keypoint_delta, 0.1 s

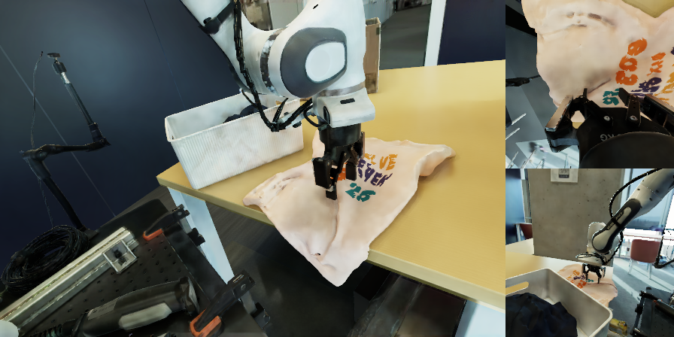R 121 328 434, -1 100 0, 73 1 68, 74. Camera 356, -11 49 87, 98 22 0

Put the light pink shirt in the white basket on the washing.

R502508500505501501496501498
